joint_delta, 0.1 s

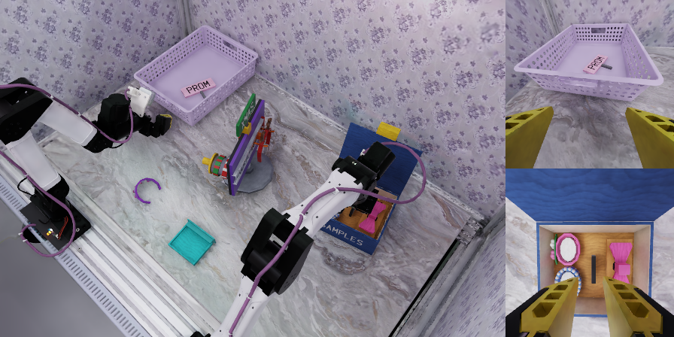R joints -1 124 110 -53 -5 -13, 512 -296 110, 38 8 -92, 21 -98 0, 31. L joints -1 90 23 42 -11 -3, 385 339 71, 88 20 -43, 20 -98 -4, 93. Camera -68 -481 1057, 42 38 -82, 67 -74 -1

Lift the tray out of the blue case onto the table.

R500503506483503500499
